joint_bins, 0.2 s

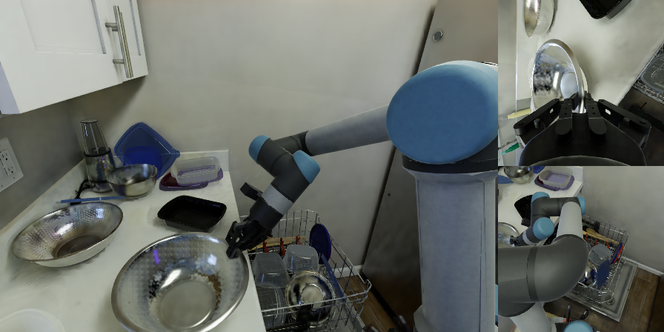R joints -157 -72 100 49 50 188, 280 435 84, -8 66 -74, 31 -69 -65, 9. Camera -174 526 534, 88 -25 -41, -27 -96 1

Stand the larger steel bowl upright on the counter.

128 128 128 128 128 128 0
